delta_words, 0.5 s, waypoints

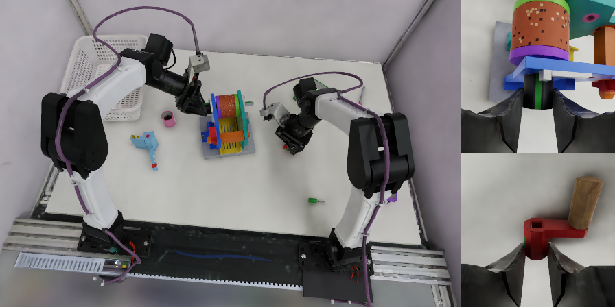R 218 809 444, -25 97 6, 49 7 87, 26. L -68 676 503, 85 53 -1, 18 -30 -94, 32. Camera 829, 1 89 46, 100 -1 0

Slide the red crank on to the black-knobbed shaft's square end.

R up 33 tipaway 0 close 26 L right 2 up 3 tipaway 1 tipright 2 close 32
